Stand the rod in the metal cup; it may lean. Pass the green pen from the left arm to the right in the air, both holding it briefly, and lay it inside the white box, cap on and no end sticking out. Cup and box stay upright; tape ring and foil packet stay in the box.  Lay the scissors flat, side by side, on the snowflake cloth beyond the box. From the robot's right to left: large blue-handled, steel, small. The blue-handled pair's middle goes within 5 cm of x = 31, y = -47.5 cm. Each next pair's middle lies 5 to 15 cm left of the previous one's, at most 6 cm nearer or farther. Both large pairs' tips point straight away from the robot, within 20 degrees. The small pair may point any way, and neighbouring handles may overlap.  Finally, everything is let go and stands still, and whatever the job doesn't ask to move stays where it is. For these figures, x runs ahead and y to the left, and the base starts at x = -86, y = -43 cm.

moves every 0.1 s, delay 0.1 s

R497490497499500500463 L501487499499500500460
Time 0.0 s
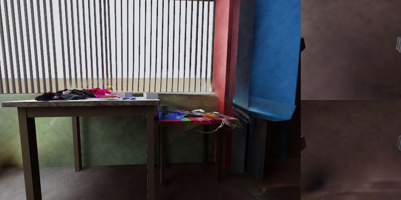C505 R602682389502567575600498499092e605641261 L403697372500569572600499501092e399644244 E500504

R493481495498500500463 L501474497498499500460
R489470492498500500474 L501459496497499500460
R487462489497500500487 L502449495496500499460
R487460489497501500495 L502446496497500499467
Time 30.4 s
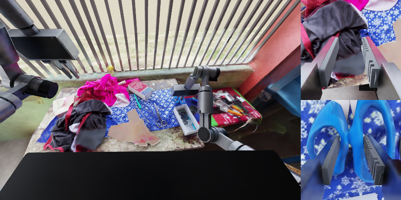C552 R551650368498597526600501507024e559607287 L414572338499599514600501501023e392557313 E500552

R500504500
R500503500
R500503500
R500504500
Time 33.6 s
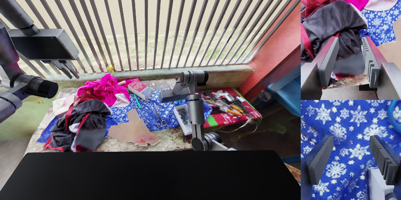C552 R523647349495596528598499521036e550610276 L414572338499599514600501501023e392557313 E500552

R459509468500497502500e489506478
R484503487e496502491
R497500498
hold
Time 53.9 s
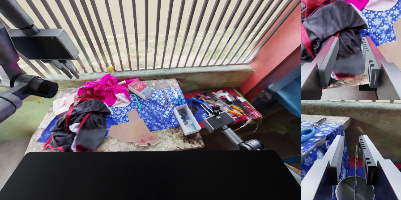C552 R586641350464514592593498536015e647613220 L414572338499599514600501501023e392557313 E500552

R480472470483499494500
R479472468483499495500
R480470470483499493500
R480469472484499492500
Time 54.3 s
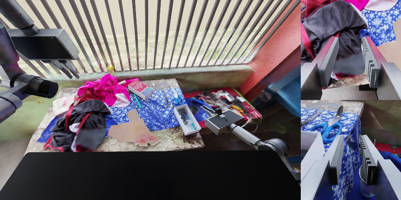C552 R577629337465541584592499539016e634620214 L414572338499599514600501501023e392557313 E500552

R481468473485499493500
R490481486492500496500
R497489500e498503519
hold
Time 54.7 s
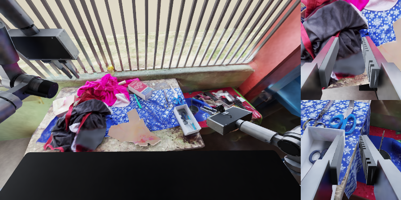C552 R573620330468554578592498539016e630626230 L414572337499599514600501502023e392557313 E500552

hold
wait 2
R498502500498499501500e500500504
R490508499495498502500e498501513
R480513497491497504500e496502524
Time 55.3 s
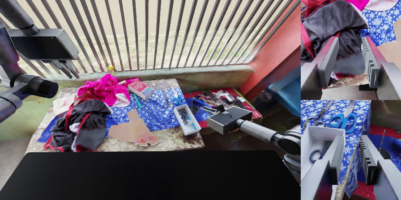C552 R570623330466557574591502540016e629627236 L414572338499599514600501501023e392557313 E500552

R472517494487495505500e494502536
R468519491484494503500e492500546
R468520488481493500500e490496554
R473519486480492497500e490491558
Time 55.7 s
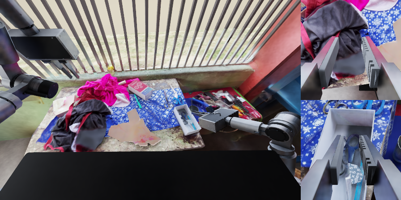C552 R557632325458574553587516546016e626625255 L414572338499599514600501501023e392557313 E500552

R481516484481493493500e490485558
R492512484482495489500e490480556
R504508486484496486500e491475553
R513503489487498484500e492472548
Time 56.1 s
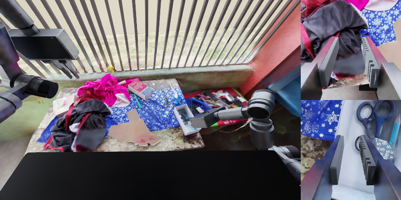C552 R555638318470591528587514547016e621617277 L414572337499599514600501501023e392557313 E500552

R519498493489500484500e493472541
R521494496492500485500e494474533
R519493498495501488500e495479524
R512495500498501493500e497487514
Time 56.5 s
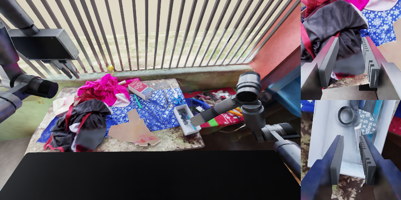C552 R563636316489598518589501546016e619609290 L414572338499599514600501501023e392557313 E500552

R504498500e499495505
hold
hold
hold
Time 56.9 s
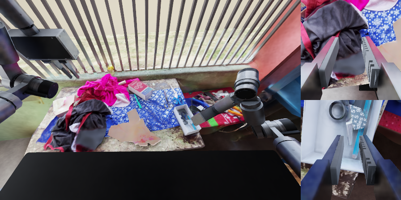C552 R563637316490598518589501546016e620609289 L414572338499599514600501501023e392557313 E500552

hold
R498512498e502505494
R494535493500498500500e508516480
R494538491e508518477
R498518495e504508489
R500503499
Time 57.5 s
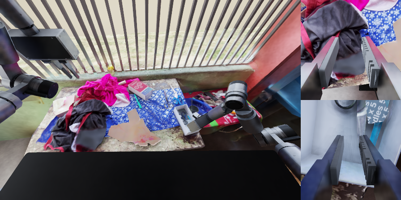C552 R561648313490598517588501548016e621612285 L414572338499599514600501501023e392557313 E500552

hold
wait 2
R501500502500499500500
R502500504500498500500
R502500503
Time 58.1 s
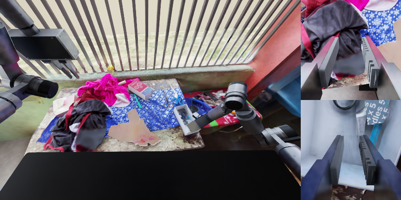C552 R562648314490598517587500549016e622612285 L414572338499599514600501501023e392557313 E500552

R501502500
R500504500
R500504500
R500503500
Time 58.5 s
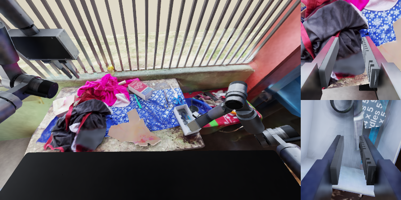C552 R562649314489598517587501549016e623613284 L414572338499599514600501501023e392557313 E500552

R500503500e496505496
R500504500e497505496
R500505499
R500505500
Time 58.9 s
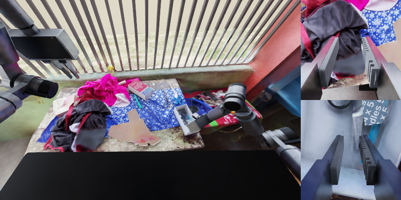C552 R562651314490598517587501549016e622614282 L414572338499599514600501501023e392557313 E500552

R500503500
hold
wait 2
R502500501
R504500501
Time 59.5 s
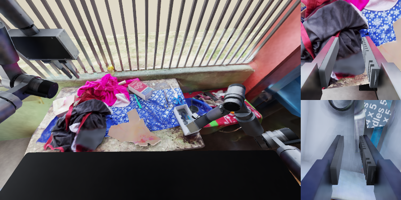C552 R562651314490598517587501549016e623614282 L414572338499599514600501501023e392557313 E500552

R504500501
R503500501
R502501501
R501502500
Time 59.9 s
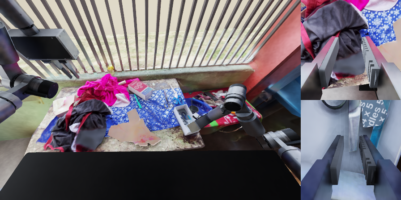C552 R563652315490598517587500549016e624614281 L414572338499599514600501501023e392557313 E500552

R500502500
R500502500
R500502500
R500503500
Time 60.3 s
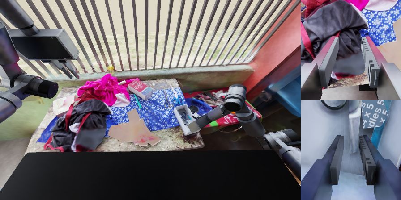C552 R563652315489598517587501549016e624614281 L414572338499599514600501501023e392557313 E500552

R500503500
hold
hold
hold
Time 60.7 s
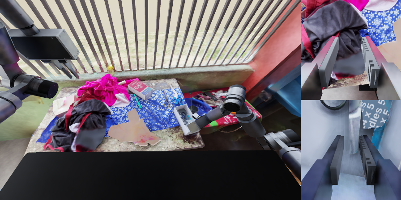C552 R563653315489598518587501549016e624614281 L414572338499599514600501501023e392557313 E500552

R500499500
R500498500
R500498499
hold
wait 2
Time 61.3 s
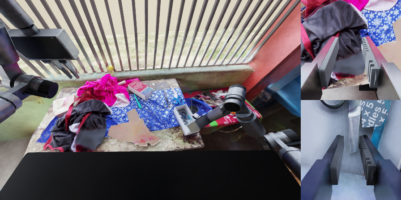C552 R563653315490598517587501549016e624614281 L414572338499599514600501501023e392557313 E500552

hold
R500500500500500500485
R500500500500500500485
R500499500500500500493
R500500500500500500493
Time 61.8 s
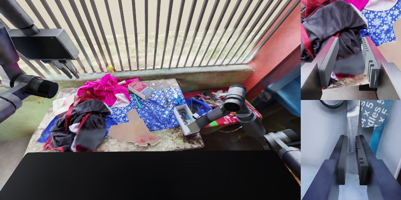C552 R563653315490598517587500549008e624614281 L414572338499599514600501501023e392557313 E500552

R500500500500500500493
R500489500
R500478500
R499467501500502500493
R498459502500503500493
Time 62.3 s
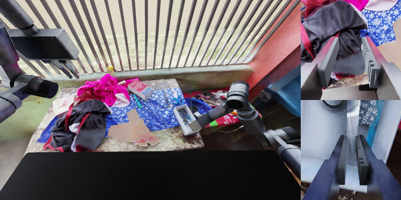C552 R564645314491598516588500547008e621612285 L414572338499599514600501501023e392557313 E500552

R496469504500507500493
R494481505501512500493
R496491503501507500493
R499498501
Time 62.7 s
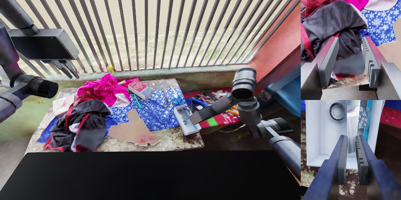C552 R562635316493598518593500537008e615608293 L414572337499599514600501501023e392557313 E500552

hold
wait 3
R497499503500501501493e497500501
R489496512500503503493e491500503
R479493523501505506493e483500506
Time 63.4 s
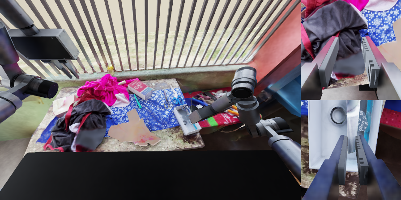C552 R560635318491598518594502535008e612607294 L414572338499599514600501501023e392557313 E500552

R470492533502508508493e476500507
R465491541502510508493e469499509
R462491546501510508493e463498509
R461494548501511508493e459497507
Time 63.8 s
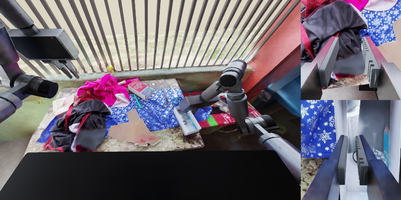C552 R544631338482596523597514519008e597607297 L414572338499599514600501501023e392557313 E500552

R462499546500511506493e456496505
R464505541499510503493e454494503
R466511535498509500493e453492500
R468517527497507498493e453491498
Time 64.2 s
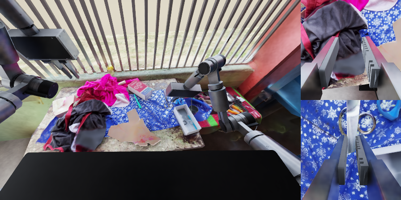C552 R531633354482595524598518505008e581605297 L414572337499599514600501501023e392557313 E500552

R470521518497504496493e456491495
R473523509497502493493e459490493
R476523503498500492493e463490492
R479521498498498492493e469491491
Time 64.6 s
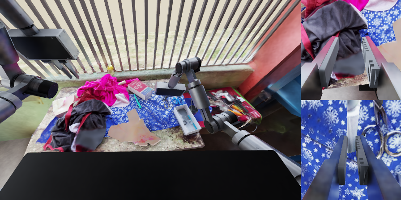C552 R519643359491597521600509501008e564601295 L414572337499599514600501501023e392557313 E500552

R483518495498497493493e475492492
R488512495499497495493e482494493
R493507497499498497493e490497496
R497503499e496498499
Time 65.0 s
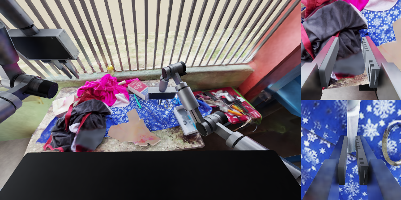C552 R514649357499598518600500504008e555598292 L414572337499599514600501501023e392557313 E500552

hold
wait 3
R500501500
R500503500
R500505500
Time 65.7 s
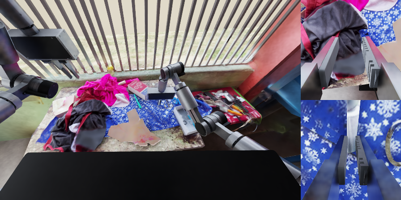C552 R514649358499598519600500505008e554598292 L414572337499599514600501501023e392557313 E500552

R500505500
R500504500
R500504500
R500504500e495503494
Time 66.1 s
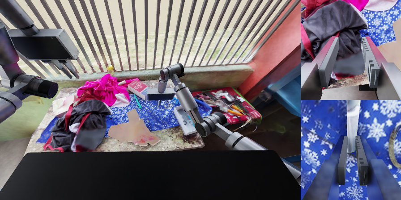C552 R514652358499598519600501505008e554599291 L414572337499599514600501501023e392557313 E500552

R500504500e494503494
R500504499
R500504499
R500502500
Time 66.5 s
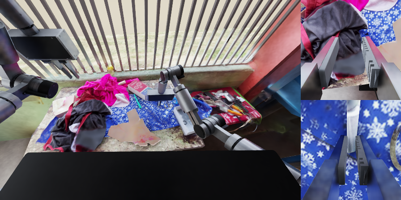C552 R514653358499598519600500505008e553599290 L414572337499599514600501501023e392557313 E500552

hold
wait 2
R500501499500500500527
R500500500500500500527
R500499500500500500519
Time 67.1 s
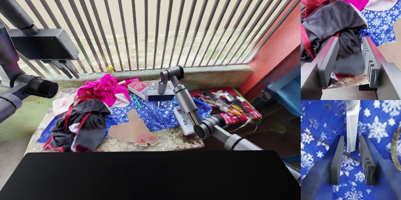C552 R514653358499598519600500505031e553600290 L414572338499599514600501501023e392557313 E500552

R500500500500501500506
hold
hold
hold
